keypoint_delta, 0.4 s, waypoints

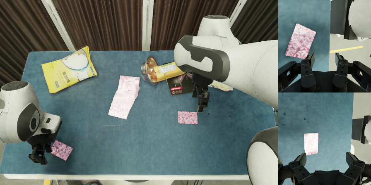R 221 758 277, -1 86 -50, -1 -50 -86, 85. L -362 823 90, 0 87 -50, 0 -50 -87, 46. Camera 901, -1 92 39, 100 1 0

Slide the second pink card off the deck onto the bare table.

R501500499498500502498500502 L500434532498480464500520531
